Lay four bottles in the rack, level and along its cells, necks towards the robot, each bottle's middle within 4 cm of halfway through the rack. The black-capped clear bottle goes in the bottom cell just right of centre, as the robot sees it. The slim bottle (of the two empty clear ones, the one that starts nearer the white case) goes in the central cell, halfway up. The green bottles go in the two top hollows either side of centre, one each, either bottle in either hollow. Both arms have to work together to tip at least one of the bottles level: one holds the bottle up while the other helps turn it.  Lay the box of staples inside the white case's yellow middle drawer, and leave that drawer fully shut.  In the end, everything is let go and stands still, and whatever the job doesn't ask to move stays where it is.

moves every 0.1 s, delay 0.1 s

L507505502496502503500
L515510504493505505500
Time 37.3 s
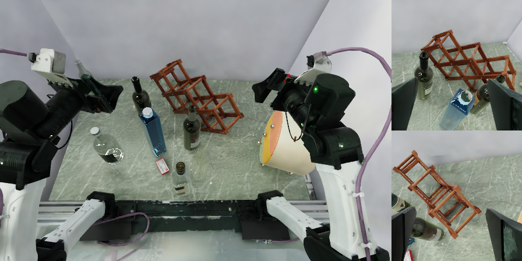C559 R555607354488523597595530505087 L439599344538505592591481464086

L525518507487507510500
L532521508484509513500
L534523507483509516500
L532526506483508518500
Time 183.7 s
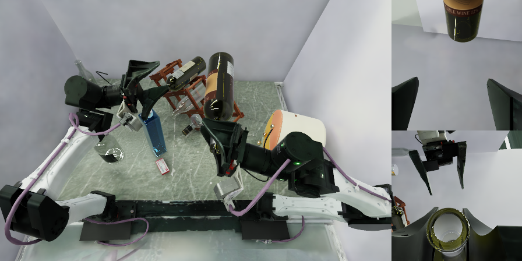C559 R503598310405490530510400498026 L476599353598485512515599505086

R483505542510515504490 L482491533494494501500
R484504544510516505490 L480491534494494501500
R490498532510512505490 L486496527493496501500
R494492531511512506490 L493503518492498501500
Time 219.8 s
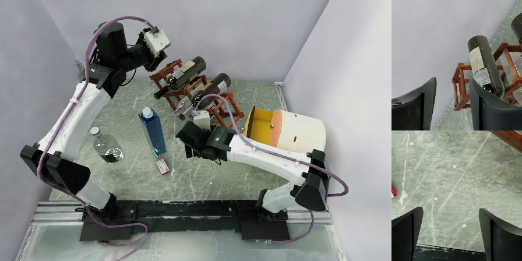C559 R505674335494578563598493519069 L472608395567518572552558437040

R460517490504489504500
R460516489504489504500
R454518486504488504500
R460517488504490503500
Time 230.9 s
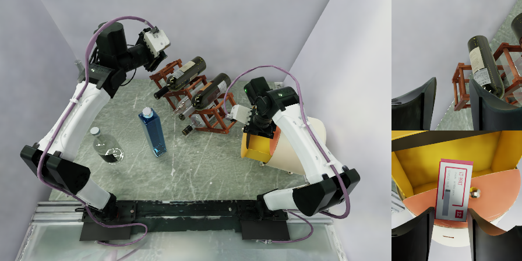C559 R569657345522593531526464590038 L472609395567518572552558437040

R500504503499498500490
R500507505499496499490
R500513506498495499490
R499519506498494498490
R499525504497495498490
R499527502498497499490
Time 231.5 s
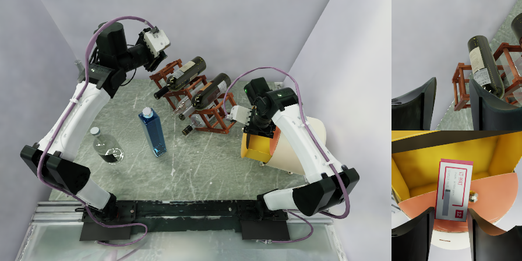C559 R569659347522593531522464591038 L472609395567518572552558437040

R499526502
R499525502
R499522501
R498519501
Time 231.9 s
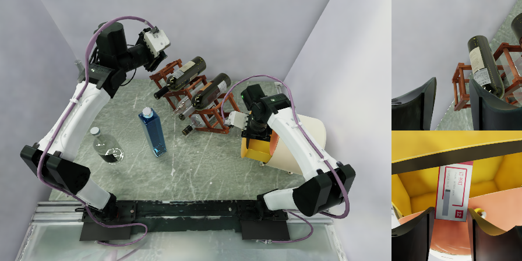C559 R569666347523593529520466592038 L472609395567518572552558437040

R499517501
R499512501
R499511500
R499511499
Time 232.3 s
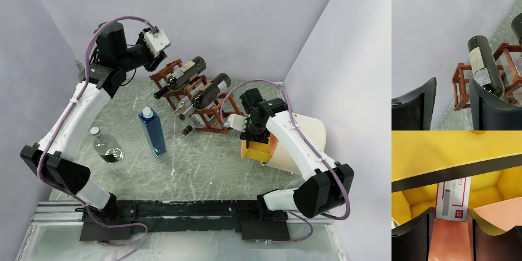C559 R569670347522593530521466592038 L472609395567518572552558437040

R499513498
R500514497
R499512498
R499508498
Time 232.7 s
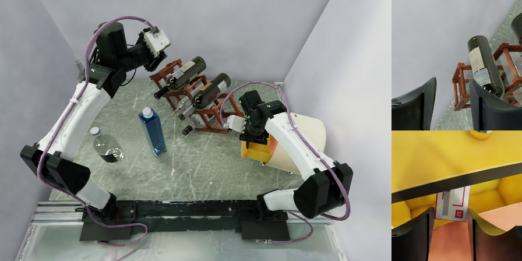C559 R569673347522593530521465592038 L472609395567518572552558437040

R499505498
R500504498
R500505497
R500505497
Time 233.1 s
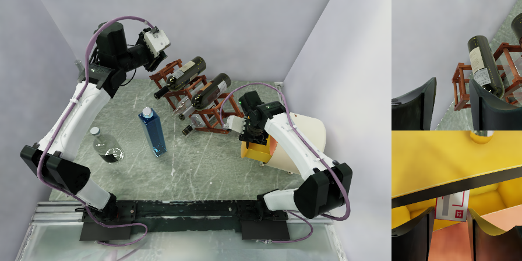C559 R569674348522593531521465591038 L472609395567518572552558437040

R500504497
R499502498
hold
hold
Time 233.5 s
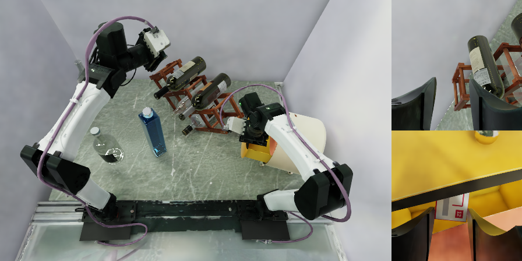C559 R569675347522593530520465591038 L472609395567518572552558437040

R499501499499499500514
R500501500499500500514
R500500500500500500513
hold
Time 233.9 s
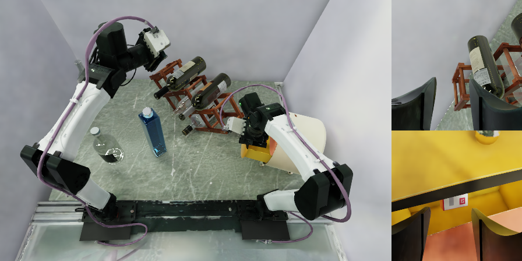C559 R569675347522593531520465591050 L472609395567518572552558437040

hold
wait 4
R501489498498500500500
R501478497496500499500
R500469499498500500500
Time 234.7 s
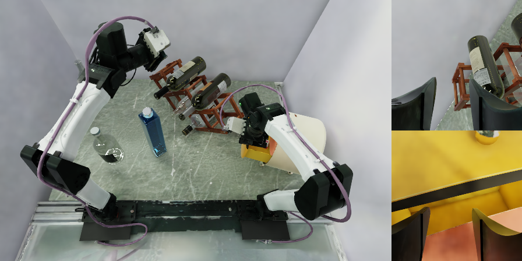C559 R569674347522593530520465592051 L472609395567518572552558437040

R499466501500500501500
R500479498
R501491495497499499500
R501497495496500499500
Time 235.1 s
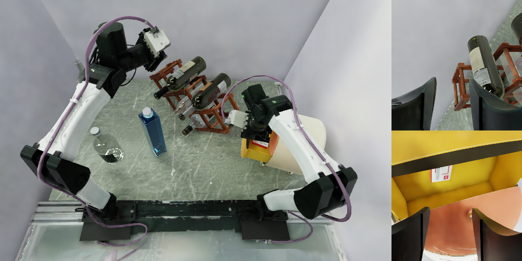C559 R568665348521592533521463590051 L472609395567518572552558437040

R500499497497500499500
R500498498
R500498499
R500498500
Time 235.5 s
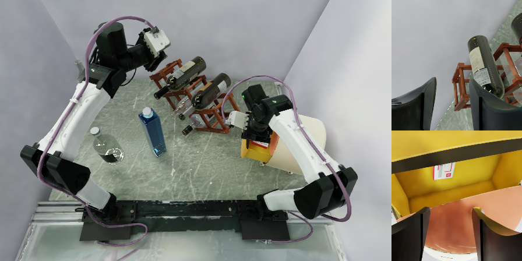C559 R569665347522592531520464591051 L472609395567518572552558437040

hold
hold
hold
hold
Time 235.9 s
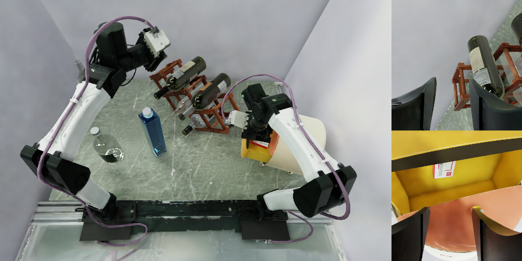C559 R569665347522593530520465592051 L472609395567518572552558437040

hold
R490498500504499498494
R480496499508497495494
R468493498512496491479
R462492497516497489484
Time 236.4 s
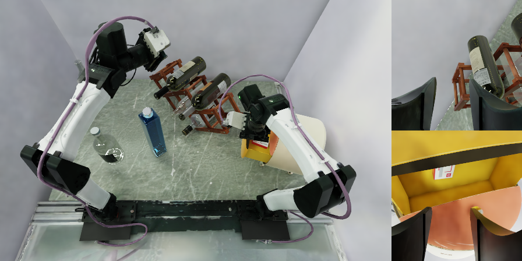C559 R565664347523591533516463591043 L472609395567518572552558437040

R462496496519499488470
R463501496520501488481
R477505498516504490486
R478512500516504491495
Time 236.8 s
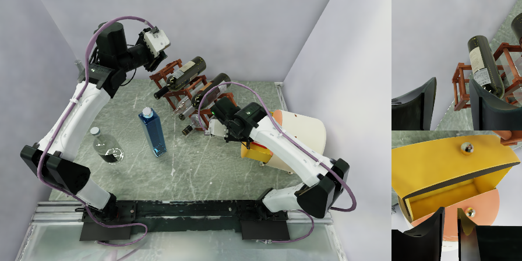C559 R551662344528583548503449586012 L472609395567518572552558437040

R477516502517504491500
R485524509516502492500
R493530516513501494500
R507529521511503497500
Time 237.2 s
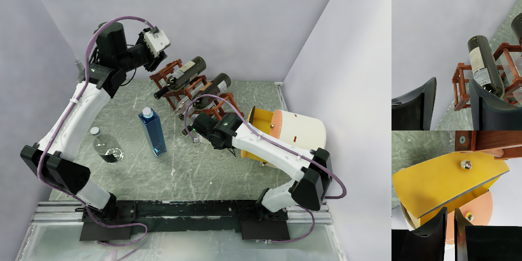C559 R543668344535575556496441581006 L472609395567518572552558437040

R510523524510503498500
R506514520508501499500
R507513516507500498500
R510512513505499498500
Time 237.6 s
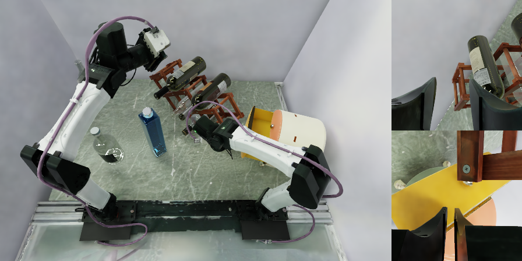C559 R545675349537571560498437577006 L472609395567518572552558437040

R512510509504500498500
R514506506504500498500
R513502503505500499500
R514501501504500499500
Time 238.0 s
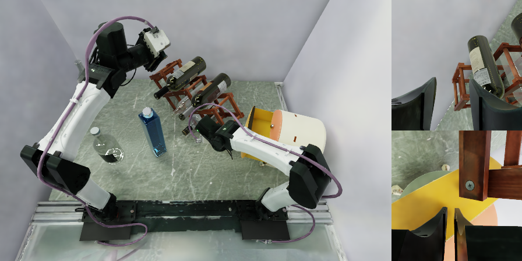C559 R547678351537571560496436577006 L472609395567518572552558437040

R512498501504500499500
R512497501504500499500
R512498500504500499500
R515499498503501499500
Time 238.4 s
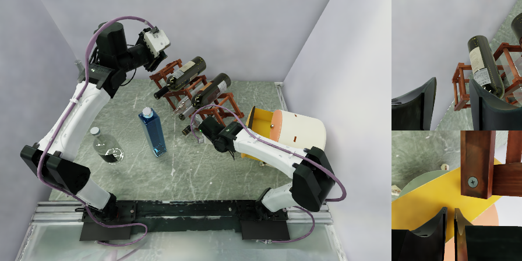C559 R549679351537570561496436576006 L472609395567518572552558437040

R516499497503501499500
R514500498503501498500
R511500498
R508500499
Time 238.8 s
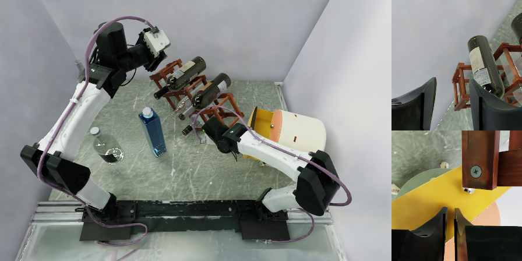C559 R551678350536570562496435576006 L472609395567518572552558437040

R508500499
R508500499
R508500499
R507500499
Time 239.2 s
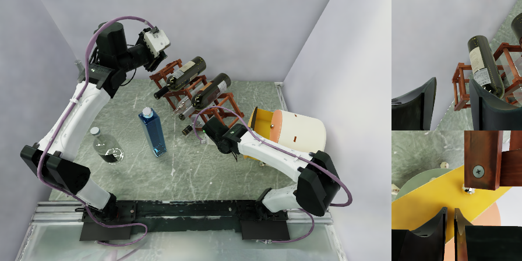C559 R552679350536570562496435576006 L472609395567518572552558437040

R505498500
R503498501
R501498501
hold
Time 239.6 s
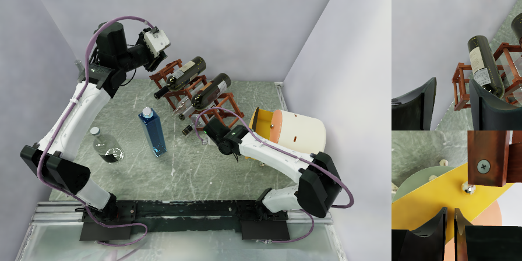C559 R553679350538568563496434575006 L472609395567518572552558437040

hold
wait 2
R507501497
R515501495
R521501493
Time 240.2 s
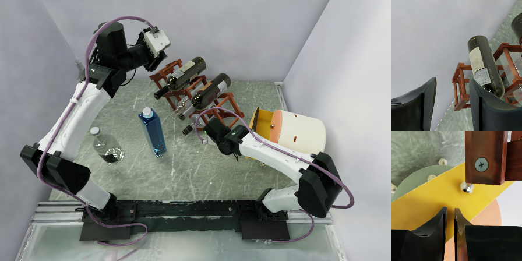C559 R554678350538568563496433574006 L472609395567518572552558437040

R523500493
R521501494
R520502494498498501500
R519504494497498501500
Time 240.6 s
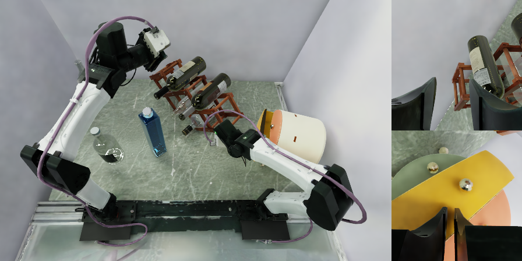C559 R562677348539566564497432573006 L472609395567518572552558437040

R515504495497497502500
R508505497497497502500
R505506498497497502500
R503506499497497502500
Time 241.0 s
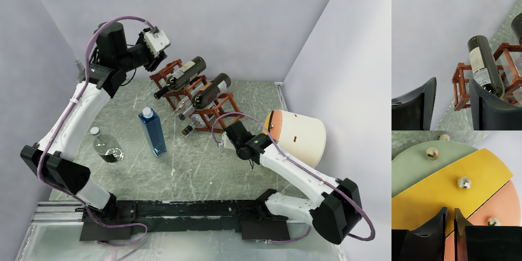C559 R569677346540566563497432573006 L472609395567518572552558437040

R503507499497497502500
R501506499497497503500
R501506499497497503500
R502506499497497503500
